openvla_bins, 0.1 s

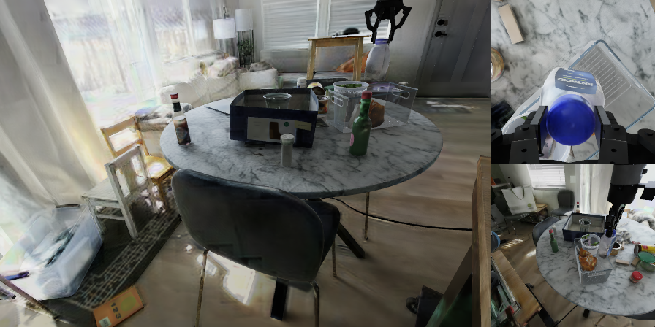R 470 -434 815, 6 87 49, 84 21 -49, 37. Camera 334, -7 -87 -49

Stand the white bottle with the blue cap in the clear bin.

134 131 122 129 147 138 0
